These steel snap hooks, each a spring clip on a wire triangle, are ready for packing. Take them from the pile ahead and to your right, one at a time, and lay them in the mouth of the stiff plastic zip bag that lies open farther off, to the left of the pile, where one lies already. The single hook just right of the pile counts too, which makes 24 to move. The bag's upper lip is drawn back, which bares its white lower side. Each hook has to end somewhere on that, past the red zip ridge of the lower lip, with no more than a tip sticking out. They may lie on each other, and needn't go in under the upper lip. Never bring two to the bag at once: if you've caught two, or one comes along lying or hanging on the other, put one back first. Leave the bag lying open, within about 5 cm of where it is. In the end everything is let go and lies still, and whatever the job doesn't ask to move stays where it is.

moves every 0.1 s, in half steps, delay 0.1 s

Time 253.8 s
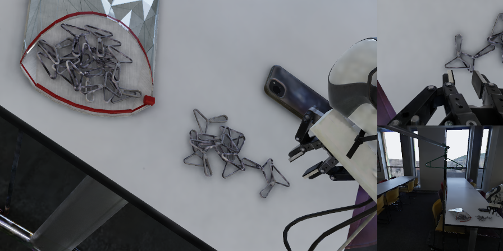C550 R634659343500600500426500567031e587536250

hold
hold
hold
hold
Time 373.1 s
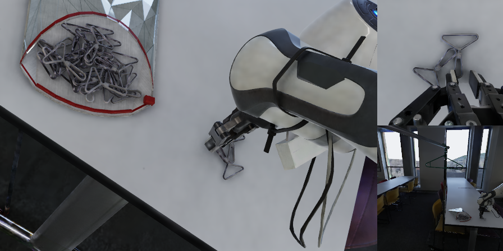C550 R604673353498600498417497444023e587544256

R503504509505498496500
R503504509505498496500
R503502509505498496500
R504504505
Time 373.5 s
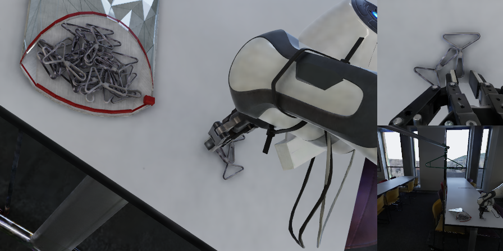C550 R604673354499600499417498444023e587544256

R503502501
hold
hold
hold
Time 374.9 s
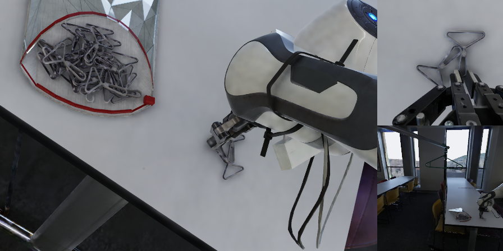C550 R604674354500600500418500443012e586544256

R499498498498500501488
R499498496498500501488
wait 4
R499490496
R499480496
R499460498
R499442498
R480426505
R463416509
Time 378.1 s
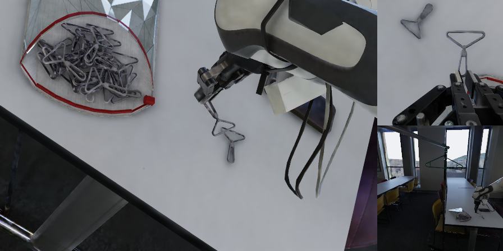C550 R588654360501600499418500443012e578537253

R499506503
R499506503
R499506503
R499504503
R499504504
R501502502
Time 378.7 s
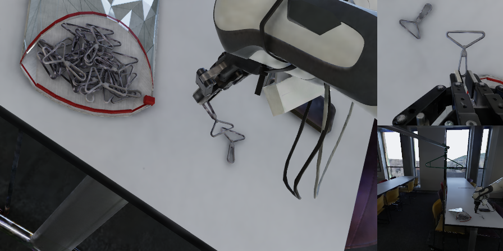C550 R587654360500600499418500443012e578537253

hold
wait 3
R487498505502506499490
R470500506504512501490
R441500515506522500490
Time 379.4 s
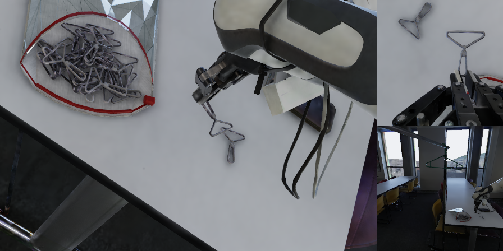C550 R587654361500600499417499444012e578537254

R419500518506528500490
R431502514506524498490
R428504517506526498490
R429504521508530497490
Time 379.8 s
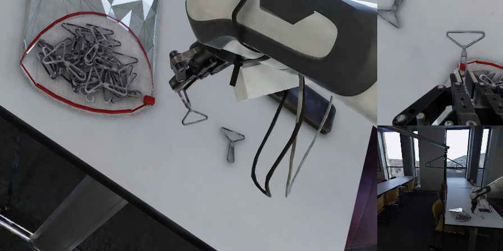C550 R576654363498600501411499454012e575537254

R432506524508532497490
R426506531508534497490
R424508536508536497490
R427510539508536499490
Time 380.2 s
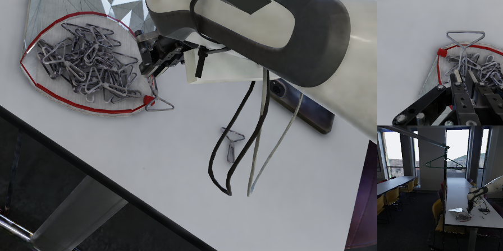C550 R564654365498600503405499469012e569538255

R430518548508532499490
R433524556508530497490
R444526556508526497490
R463544556506518498490
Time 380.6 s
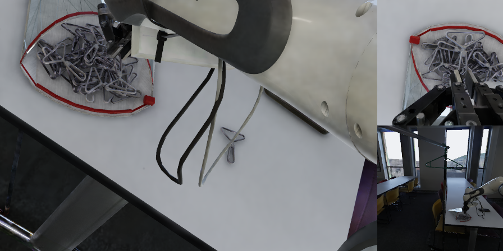C550 R552656371498600506401499484012e564543258

R479560554503510497490
R497558550503506497490
R505548545
R505532532
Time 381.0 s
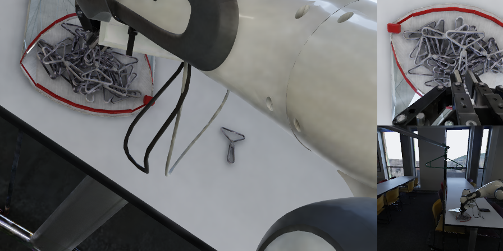C550 R548663377498600508401499489012e561551262

R503518520
R502508512
R500502506
R501498502498500494514
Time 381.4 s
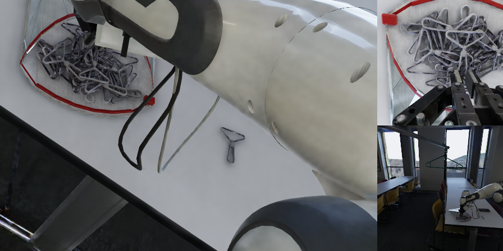C550 R548667380498600509401499490012e561556264

R500498500498500494510
R502498499498500494510
R502498499
R501486497
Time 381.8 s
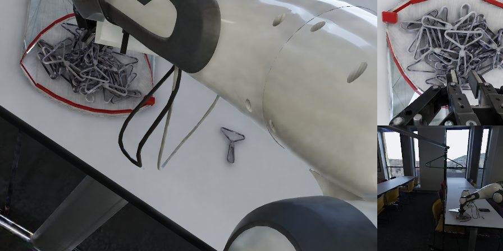C550 R548666380498600509401499490022e561557264

R501472496
R507450478
R514432461
R542434445496504499500
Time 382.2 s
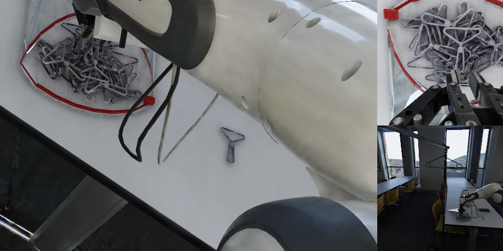C550 R548664381500600509401501490022e560556264

R564442430494508500500
R581456424494510502500
R592470425494510502500
R594480430494508502500
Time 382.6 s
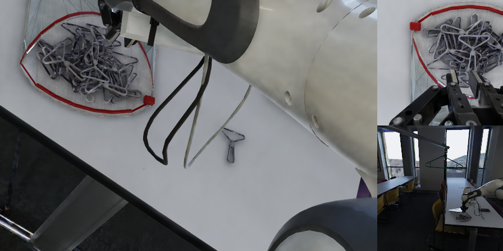C550 R556657376501600508400501494022e562548261

R592486435497506503500
R561488451
R560492455499502503509
R566494459499502503509
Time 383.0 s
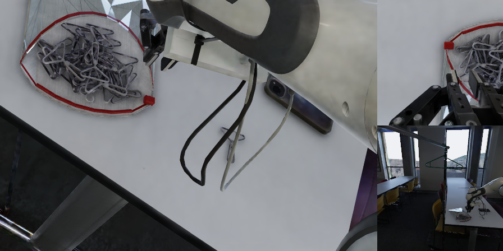C550 R570656371501600504400501501023e568543258

R577494460499502503506
R560494466
R564494466501500504500
R568494465499502503500
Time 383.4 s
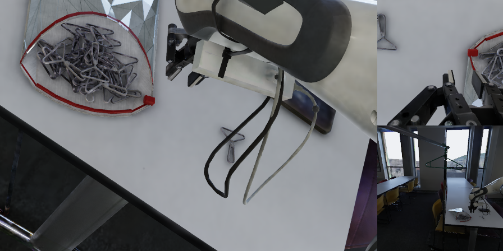C550 R580657368501600503400501504031e571542258

R579496465499502503500
R559494468
R563496467499500503500
R564496466499500503500
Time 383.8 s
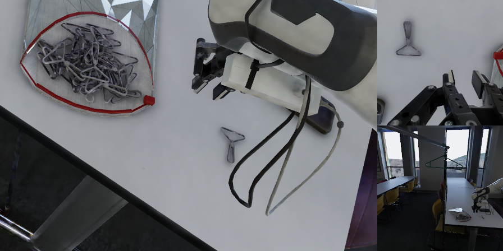C550 R592658366501600502400501509031e575542257

R569498467499502503500
R555498470
R547498472497500503500
R537500474
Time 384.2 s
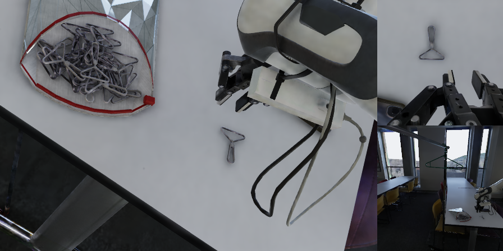C550 R603658363502600501401501512031e579542257

R532500476
R529500481499496504500
R526502482499498504500
R518502485
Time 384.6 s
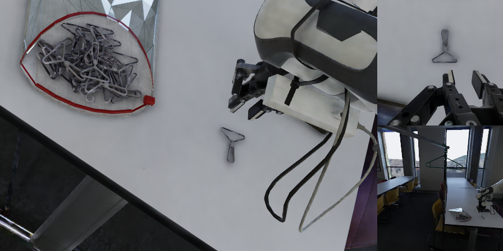C550 R607658362501600501401501514031e580542256

R514502486
R512502487
R514502486
R519504487499496503500
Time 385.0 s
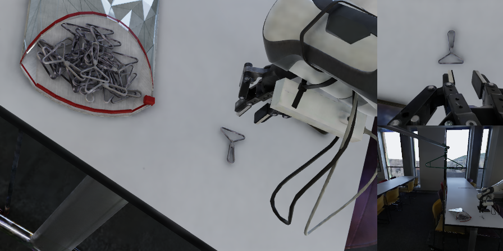C550 R610658361501600501401501515031e582542256

R515504488
R509504490
R504502492499494503500
R502502493499494503500
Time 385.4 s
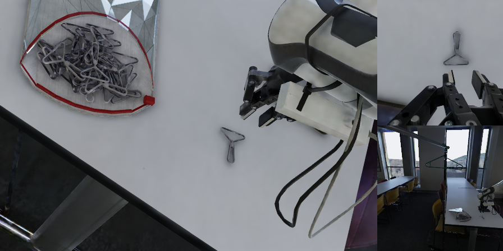C550 R613659360501600500401501516031e582542256

R500500494
R501500496
hold
hold
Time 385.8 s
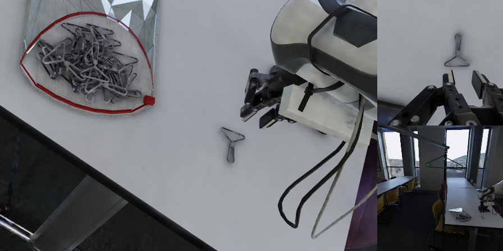C550 R613659359501600500401501514031e583542256

R497500499
R496500499
R496500499
hold
hold
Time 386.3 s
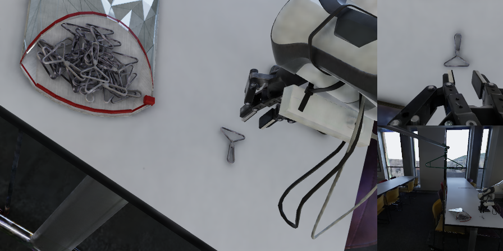C550 R613659359500600500401500513031e583542256

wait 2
R499506490
R498514484
R498524475
R496532472
R498538475
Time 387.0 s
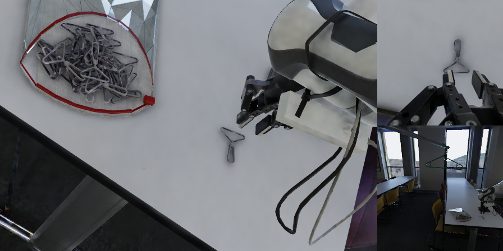C550 R612662357500600498401500514031e583542256

R497538480
R499532485
R500528494
R503524501
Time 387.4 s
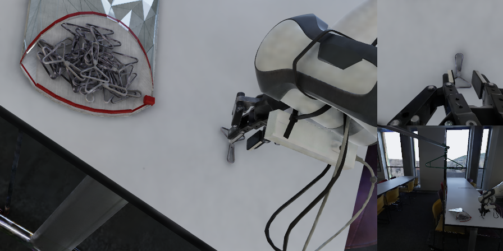C550 R612667353499600497401500514031e583542256

R502524506
R503520508
R503520509
R503520509
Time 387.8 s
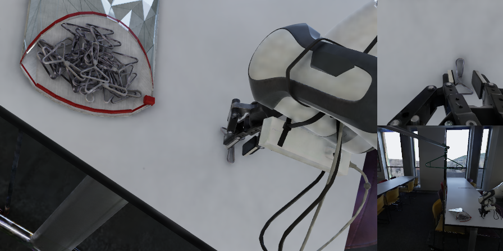C550 R612670352500600497401500514031e583543256

R503518509
R504516511
R504512511
R504508511
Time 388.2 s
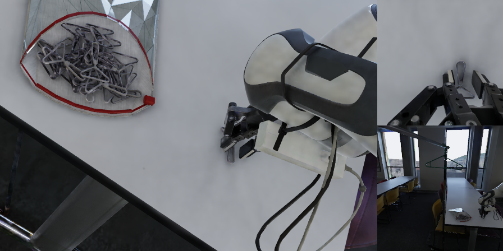C550 R612672352500600497401500514031e583544257

R503506514
R503504514
R503504514
R505504513
R503504509
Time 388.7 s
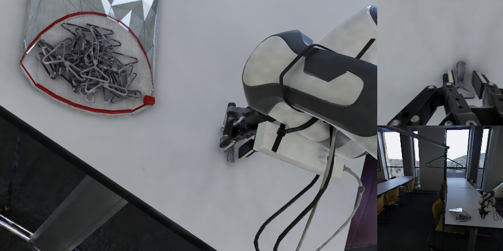C550 R612673352500600498401500514031e584544257

R502504506
R501502504
hold
hold
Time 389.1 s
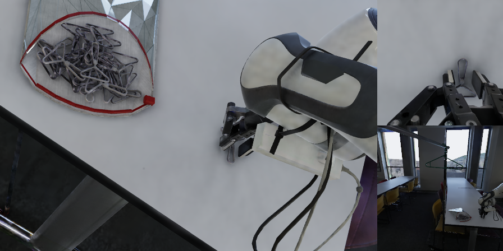C550 R612673353500600500401500514031e584545257

R501498502500500500470
R501498502500500500470
R500498500500500500473
R500498500500500500483
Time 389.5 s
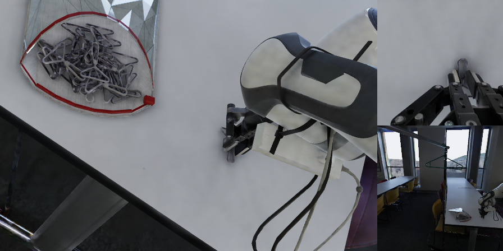C550 R612673353500600500401500514013e584545257

R500498500500500500491
R500498500500500500491
R500498500500500500491
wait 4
R500492500
R500482500
R499466498
R499450496
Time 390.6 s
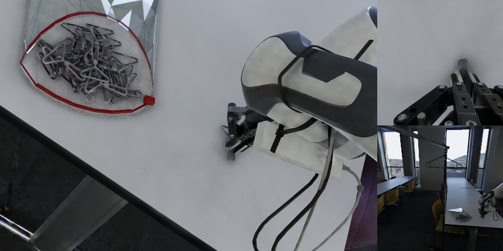C550 R612673354500600500401500514009e584544257

R499426492
R497410486
R496404482
R494404479
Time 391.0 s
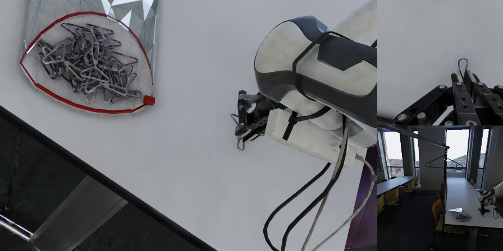C550 R613664356500600502401500514009e583541255

R496432476
R495460474
R496484472
R496498472494500500491
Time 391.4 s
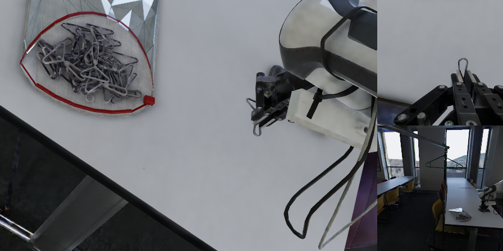C550 R613654357500600502401500514009e582536252

R497500473
R498494477
R499490485
R501490491
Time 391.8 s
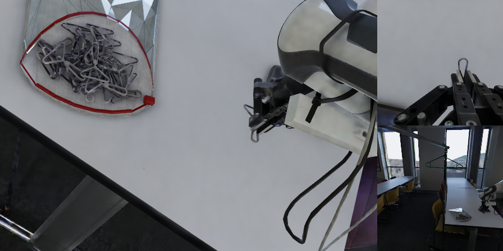C550 R612655354500600500401500514009e582536252

R502492495
hold
hold
R501504504
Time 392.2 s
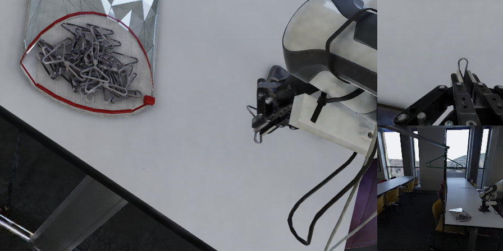C550 R612654353500600500401500514009e582534251

R501504504
R501504504
R501504504
R501504504
R501504504
R501504504
R501504504
R501504504
R501504504
R487504507
R473504508502502499491
R445502513503504501491
R423502515504506501491
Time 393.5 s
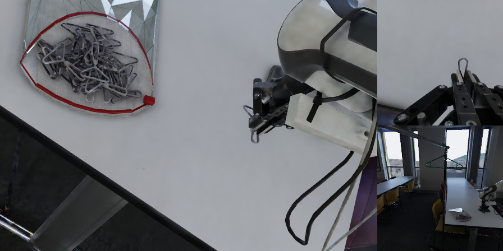C550 R610654353500600499401500512009e581534251

R406502517504508501491
R397500516506510500491
R403498513506510500491
R406496510507512502491
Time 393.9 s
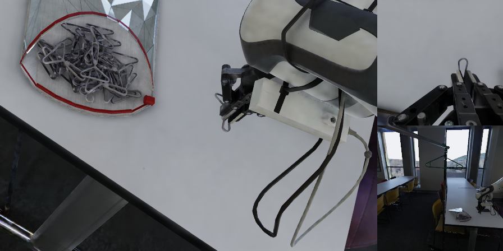C550 R597655356500600500401500513009e576534252

R407492508507512502491
R409490507507512502491
R405490506507510502491
R402488505507510502491
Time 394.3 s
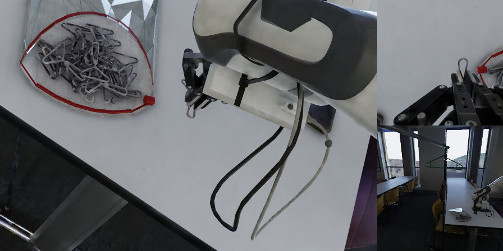C550 R584656358500600501401500515009e571534253

R402488505507510502491
R405488506507512502491
R405488508507512502491
R408490510507512502491
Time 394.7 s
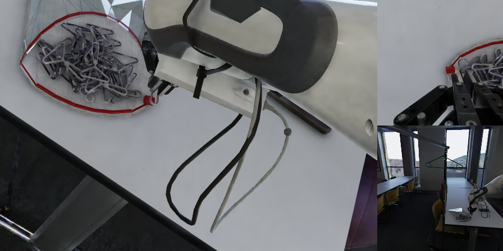C550 R570656360500600503402499517009e566535253

R407492514507510502491
R407496520507510502491
R408498527507510502491
R410508539505510502491
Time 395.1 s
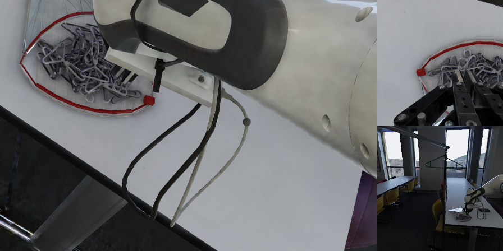C550 R554656361500600506402499520009e560535253

R414520550505510502491
R427528552505510502491
R451546552503508501491
R474560552501508502491
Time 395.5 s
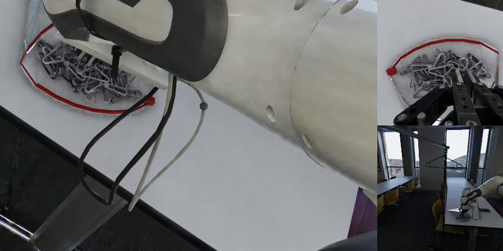C550 R541657365500600508402498521009e555539255

R490556550501508502491
R498546547501508502491
R498528537501506502491
R499516528501506502491
